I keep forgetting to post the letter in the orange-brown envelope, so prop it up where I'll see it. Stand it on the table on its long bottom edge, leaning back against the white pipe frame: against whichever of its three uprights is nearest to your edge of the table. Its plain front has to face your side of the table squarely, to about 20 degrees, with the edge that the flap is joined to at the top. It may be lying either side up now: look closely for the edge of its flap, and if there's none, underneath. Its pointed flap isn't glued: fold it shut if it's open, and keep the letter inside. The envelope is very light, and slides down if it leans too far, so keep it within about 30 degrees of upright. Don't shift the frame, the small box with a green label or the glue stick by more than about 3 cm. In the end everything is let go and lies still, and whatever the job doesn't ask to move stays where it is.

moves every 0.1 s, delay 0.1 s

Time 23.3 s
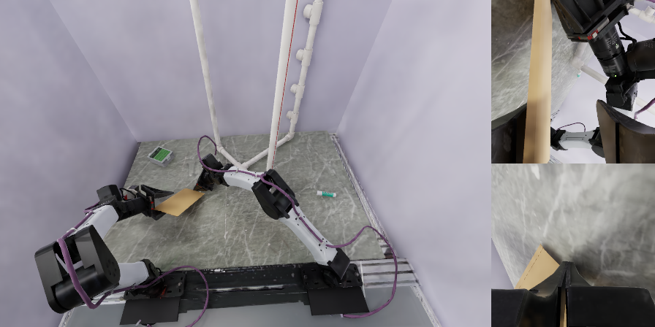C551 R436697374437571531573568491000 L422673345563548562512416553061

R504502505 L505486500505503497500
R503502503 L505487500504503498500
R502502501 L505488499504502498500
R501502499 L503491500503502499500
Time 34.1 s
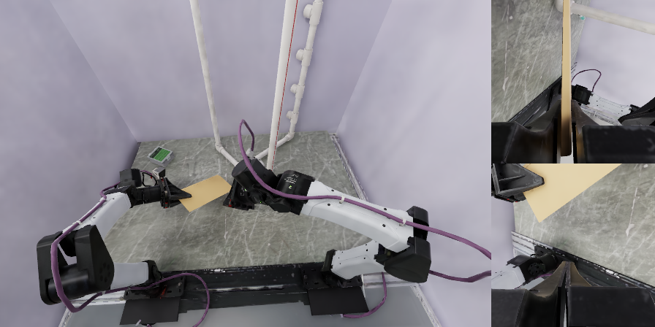C551 R483634319445568548581559509000 L445661342587534535528407523008

R517483488504500503500 L522491497510516498493
R508492496503501501500 L527491496512518497493
R504501499 L533491494515523496493
R503501499 L536491492517524495493
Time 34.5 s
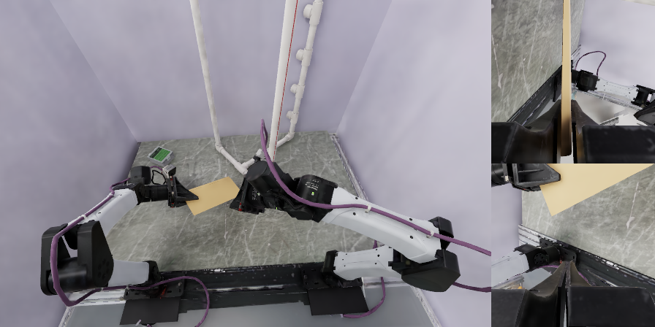C551 R488629315441565549578562512000 L452661339592531522529405513008

R502500499 L533492493519523495493
R502498499 L532494494521522495493
R502498500 L531496496523522495493
R502498500 L531498498524521494493
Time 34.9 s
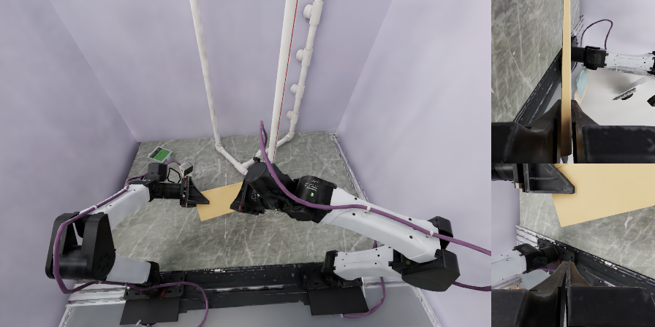C551 R488630315442565549579561512000 L463661335596527504527404493008

R502498500 L529500500525520494493
R502497500 L528502502526518494493
R501497499 L525505508529516495493
R501498500 L523507512531513495493
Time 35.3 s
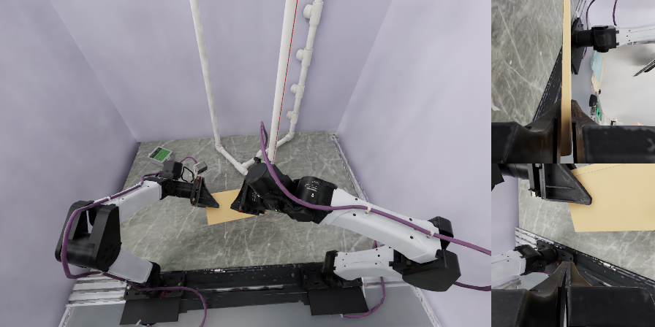C551 R488630315443565550579560512000 L471664333596524490520407470008

L522509516532512495493
L522510518532510496493
L524512520533510497493
L526513522533508498493
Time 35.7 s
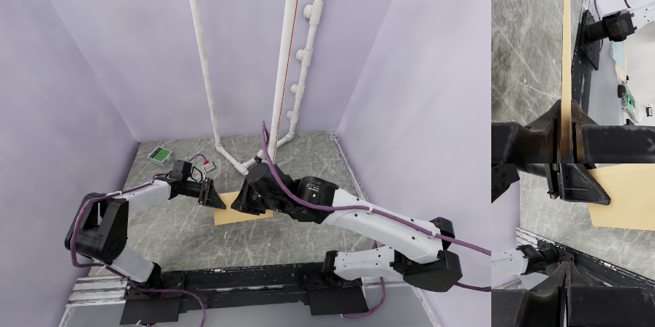C551 R489629315442564551578561512000 L478668334596524483511418443008

L528513525535507499493
L530514527535505500493
L533513529535503500493
L535512530535502500493
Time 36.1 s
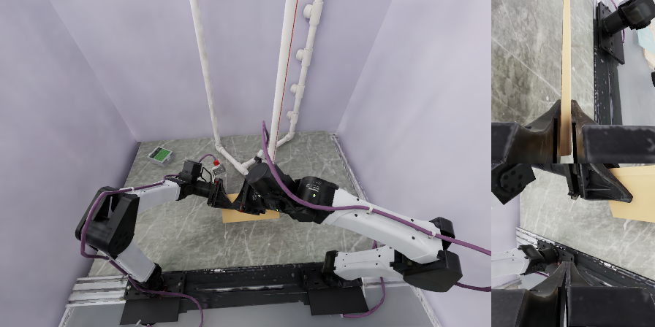C551 R489629315442564551578561512000 L485672337594527482505434425008

L537510532536500500493
L539507534536499500493
L533509541532498499493
L526510545526497498493
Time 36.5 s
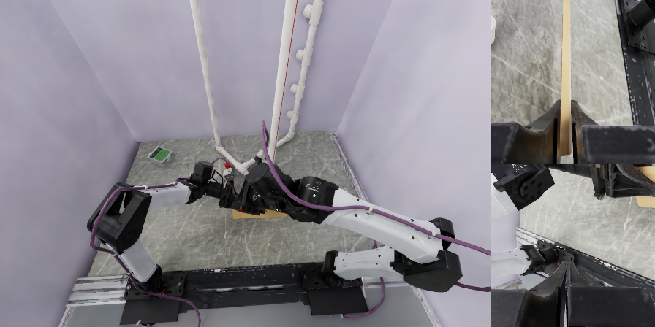C551 R489629315442564550579561512000 L495677340593532485501457410008

L519512545520496498493
L514510538516496499493
L509507532513497499493
L507504528511497499493
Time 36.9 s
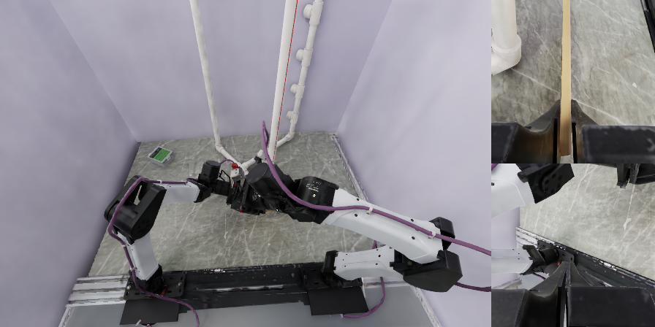C551 R489629315442564550579561512000 L500683348594534489500470405008

L505505525508497499493
L503505523506497500493
L502505521506497500493
L502504519506497500493
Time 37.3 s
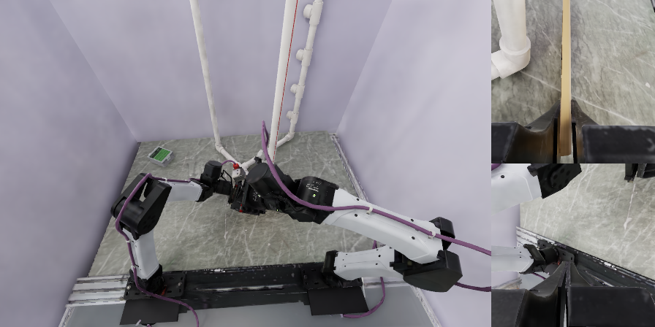C551 R488629315442564550578561512000 L501686350594534490499473404008

L501505518505497500493
L501506517505496500493
L500505516504496500493
L500504516504496500493
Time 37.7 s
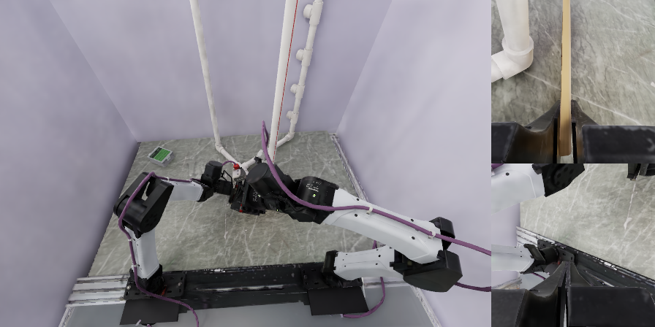C551 R488629315442564550578561512000 L502686351594533490499475403008

L499505515503496501493
L499505514503496501493
L498505514502496501493
L498505513502496501493
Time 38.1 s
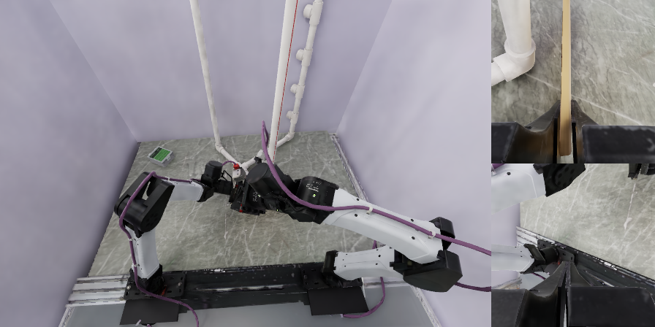C551 R488629315442564550578561512000 L502686352594532491499476403008

L498505513502496502493
L499505512502497502493
L499505510502497502493
L498505506501498502493
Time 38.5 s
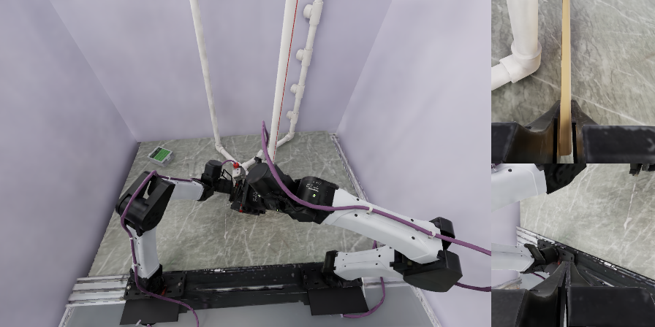C551 R488629315442564550578561512000 L502686354594532492500477403008

L497504502
L497504501
L498504501
L498504501
L498504501
L498504501
L498504501
L498504501
L498504501
L498504501
L498504500500498501537
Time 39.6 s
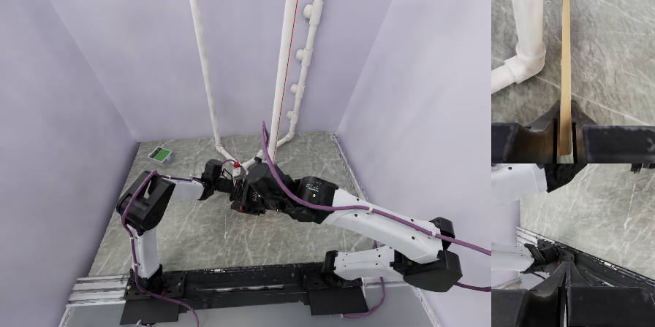C551 R488629315442564550578561512000 L502686354594532492500478402008

L498504501500498501537
L498503498499499501532
L502495490497503498500
L506490487497505496500
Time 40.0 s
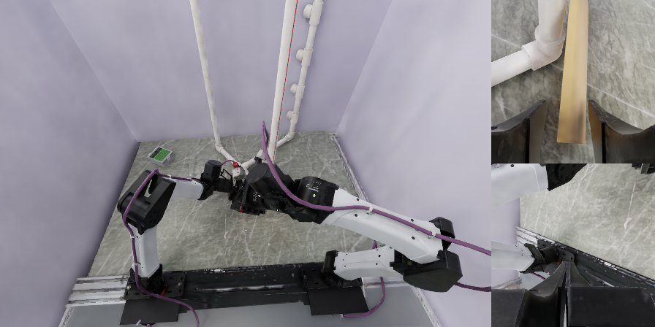C551 R488629315442564550578561512000 L500690358593537500508480402044

L506489487498506496500
L507488488498506495500
L495484491499505496500
L483481494499503497500
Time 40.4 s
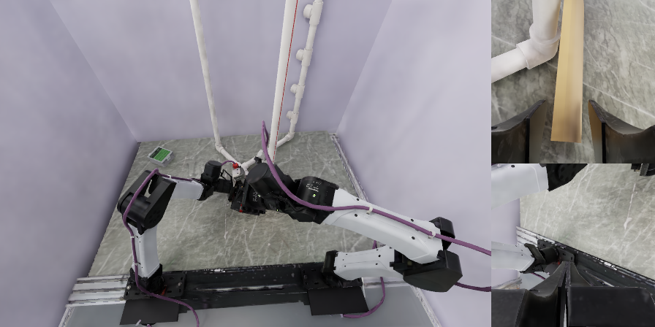C551 R488629315442564550578561512000 L500690357593536497505478403044

L470476498501502497500
L462473502
L464477504
L466473485
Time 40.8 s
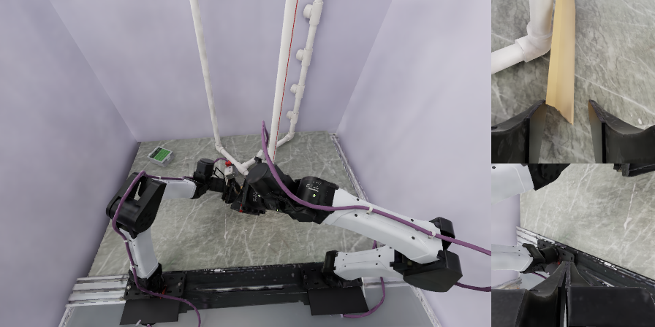C551 R488629315442564550578561512000 L492684356594534496504477403044

L467467466
L476472467
L486478481
L494494494
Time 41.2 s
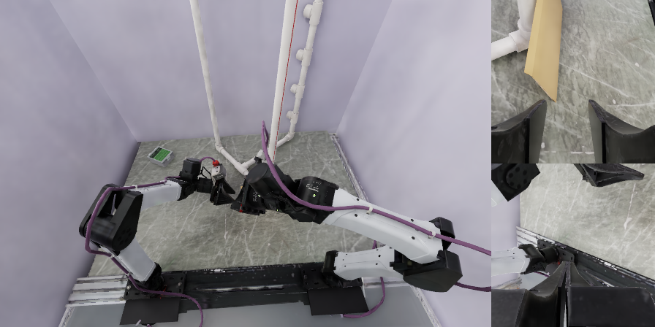C551 R488629315442564550578561512000 L484675349594533496503479402044

L496507497497501502500
L496506498497500501500
L497505500
L498503501
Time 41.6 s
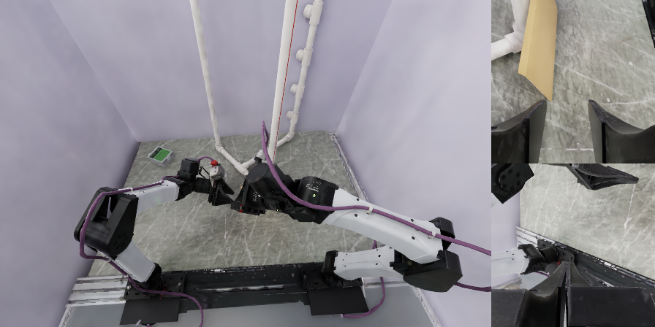C551 R488629315442564550578561512000 L483674348594533495502478402044

L499502501
hold
hold
hold
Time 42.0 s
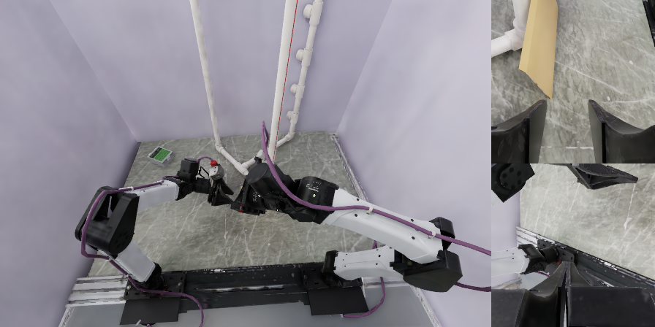C551 R488629315442564550578561512000 L483675348594533495502477403044

hold
hold
hold
hold
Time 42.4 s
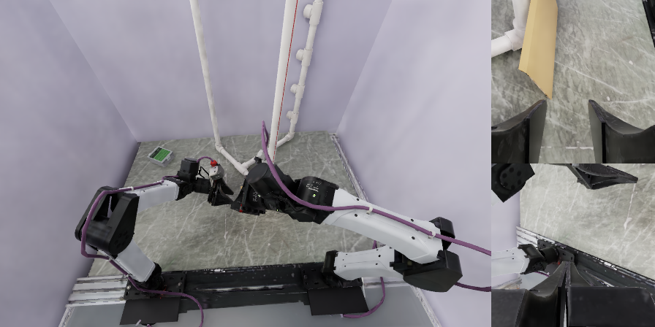C551 R488629315442564550578561512000 L483675348594533495502477403044

hold
hold
hold
hold
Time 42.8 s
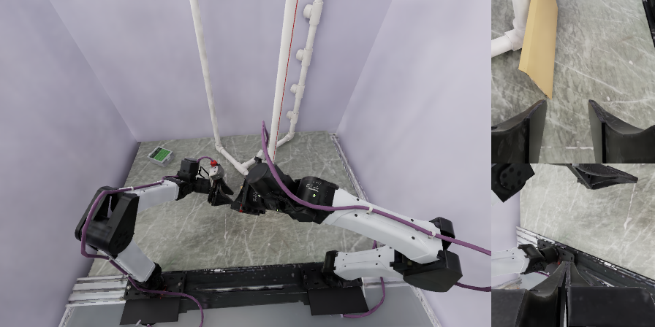C551 R488629315442564550578561512000 L483675348594533495502477403044

hold
hold
hold
hold
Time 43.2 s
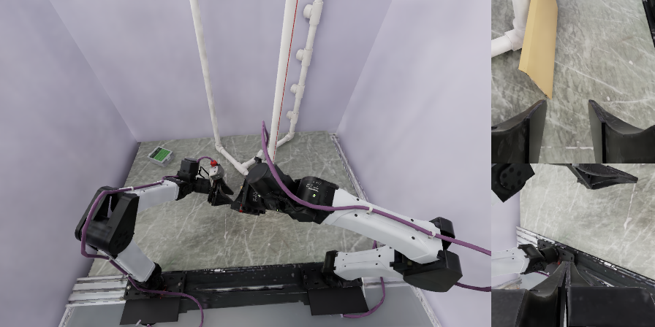C551 R488629315442564550578561512000 L483675348594533495502477403044

done
